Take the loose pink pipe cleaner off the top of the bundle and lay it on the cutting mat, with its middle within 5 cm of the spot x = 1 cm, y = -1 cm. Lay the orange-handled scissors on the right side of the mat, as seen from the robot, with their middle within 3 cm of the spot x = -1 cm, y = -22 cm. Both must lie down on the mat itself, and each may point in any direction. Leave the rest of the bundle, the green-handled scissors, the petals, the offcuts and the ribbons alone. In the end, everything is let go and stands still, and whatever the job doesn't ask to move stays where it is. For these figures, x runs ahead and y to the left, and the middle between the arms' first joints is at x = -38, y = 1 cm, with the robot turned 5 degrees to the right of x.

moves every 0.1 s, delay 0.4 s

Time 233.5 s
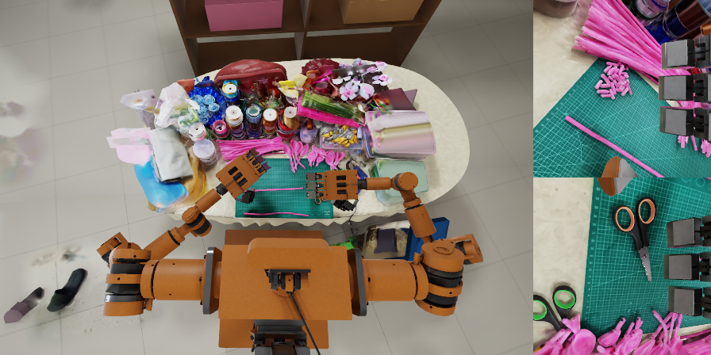C570 R569800342521596516563499422065e659762274 L485785351489599506504494600057e375768263

R507496497
hold
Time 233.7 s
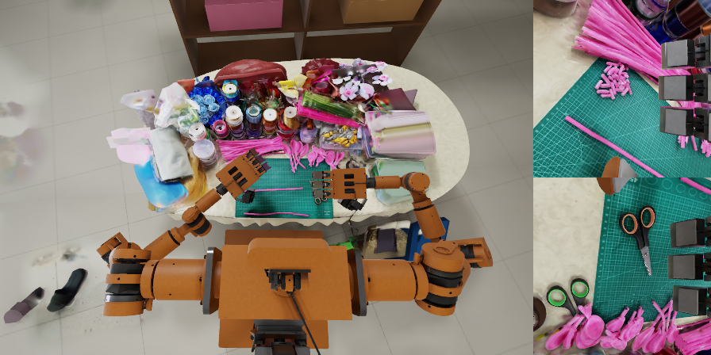C570 R576792340521596517563500422068e664758272 L485785351489599506504494600057e375768263

hold
hold
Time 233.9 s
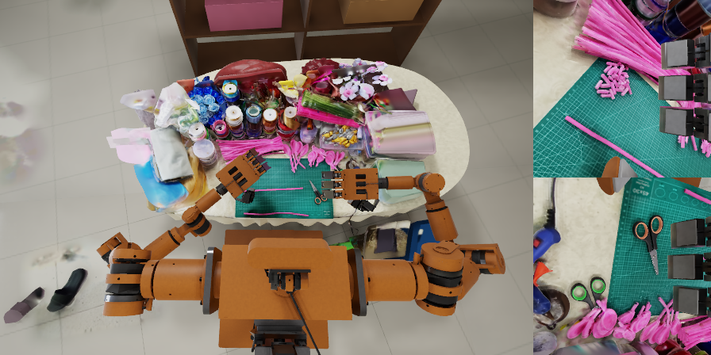C570 R584787338522596517562500422068e669755269 L485785351489599506504494600057e375768263

hold
hold
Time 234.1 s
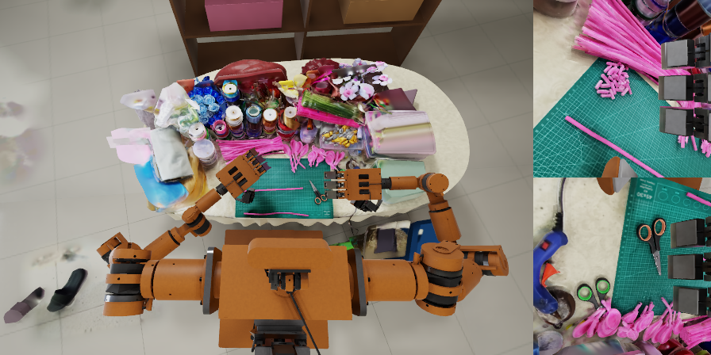C570 R585786338522596517562499422068e670754269 L485785351489599506504494600057e375768263

hold
hold
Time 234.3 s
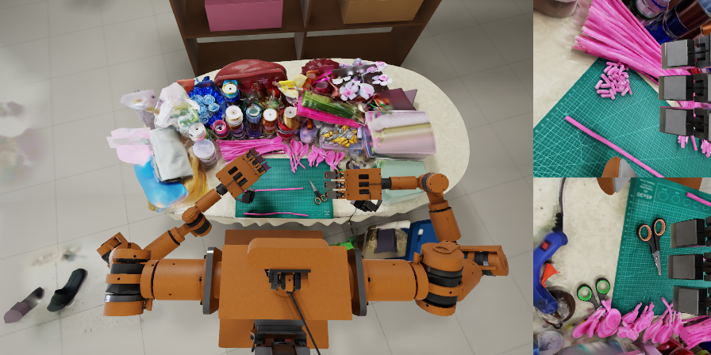C570 R585786338522596517562499422068e670754269 L485785351489599506504494600057e375768263

hold
hold
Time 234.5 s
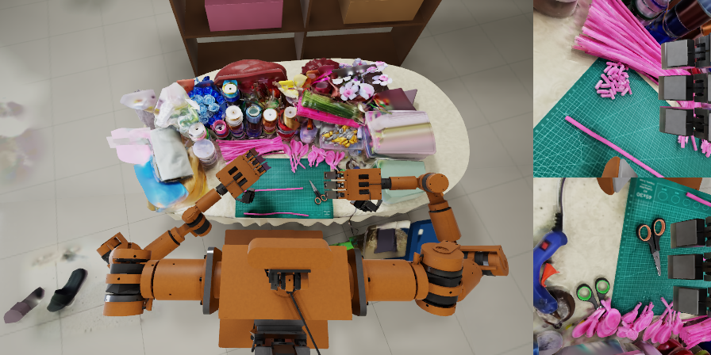C570 R585786338522596517562499422068e670754269 L485785351489599506504494600057e375768263

hold
hold
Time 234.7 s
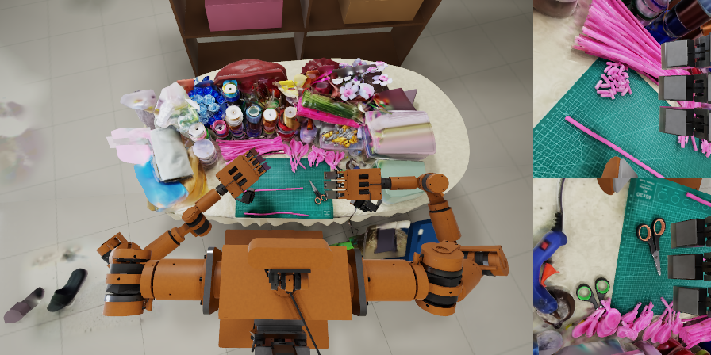C570 R585786338522596517562499422068e670754269 L485785351489599506504494600057e375768263

hold
hold
